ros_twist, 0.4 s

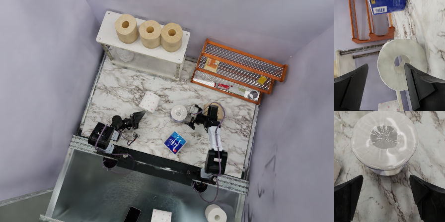R 346 -125 77, 10 87 -48, 99 -13 -2, 89. L 289 161 86, 48 -87 -15, 0 17 -98, 68. Camera 98 -43 1522, 17 4 -98, 25 -97 0

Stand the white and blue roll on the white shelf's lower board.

right_twist: {linear: {x: 0.000, y: 0.000, z: 0.000}, angular: {x: 0.00, y: 0.00, z: 0.00}}
right_gripper: {position: 0.090}
left_twist: {linear: {x: 0.018, y: -0.005, z: -0.001}, angular: {x: 0.01, y: 0.00, z: 0.00}}
left_gripper: {position: 0.069}
